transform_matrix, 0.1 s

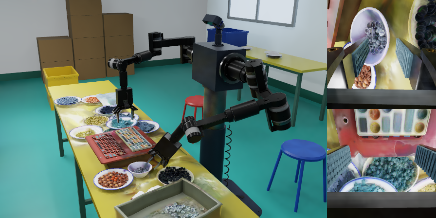R 530 -145 144, 0 -1 -100, 99 12 0, 83. L 506 318 88, 31 -51 -80, -59 56 -58, 39. Camera 945 1677 899, -32 -88 -34, -94 34 0
right matrix: -0.116 0.993 -0.002 0.530 0.993 0.116 -0.009 -0.145 -0.009 -0.003 -1.000 0.144; gripper: 0.083
left matrix: -0.747 -0.587 0.312 0.506 -0.654 0.562 -0.507 0.318 0.122 -0.583 -0.804 0.088; gripper: 0.039

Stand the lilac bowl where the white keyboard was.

right matrix: -0.114 0.993 -0.003 0.530 0.993 0.114 -0.009 -0.145 -0.009 -0.004 -1.000 0.144; gripper: 0.084
left matrix: -0.772 -0.557 0.307 0.507 -0.628 0.592 -0.504 0.321 0.099 -0.582 -0.807 0.088; gripper: 0.040
